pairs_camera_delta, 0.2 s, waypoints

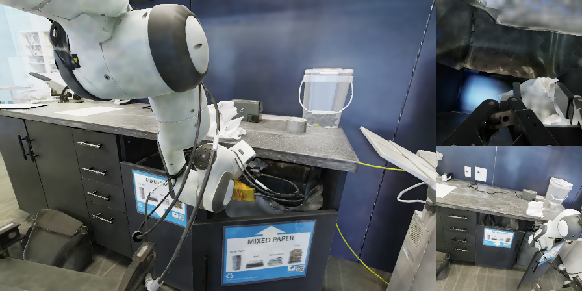R 120 108 835, 45 24 86, -89 2 46, 44. Camera 226, 2 -95 -32

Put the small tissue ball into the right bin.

position x=+0 y=+6 z=+4 rotation rx=+0.4 ry=+0.7 rz=-0.5 grip=+40
